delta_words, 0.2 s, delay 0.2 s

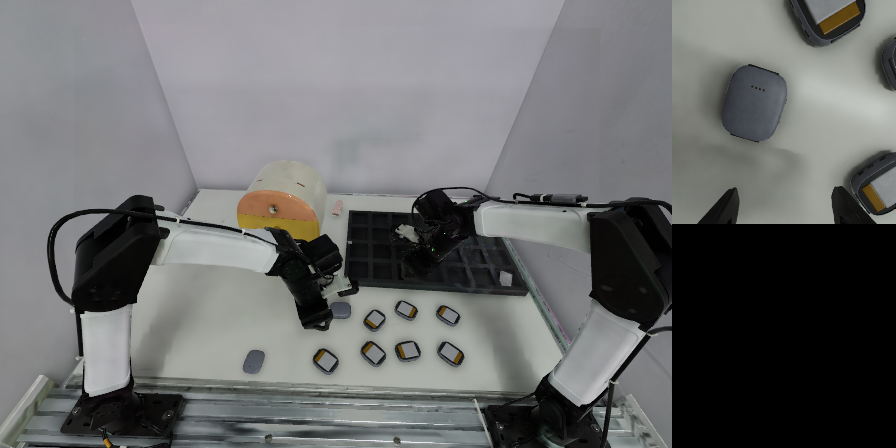R 211 579 495, -23 94 23, -71 0 -71, 67. L -28 623 385, 26 96 5, 30 -3 -95, 64. Camera 672, 1 66 75, 100 -2 0

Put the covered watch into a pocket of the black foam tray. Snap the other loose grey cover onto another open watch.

R left 65 down 7 near 27 tipnear 2 ccw 15 tipright 3 close 1 L left 41 up 12 near 20 tipaway 2 ccw 24 tipright 2 open 1
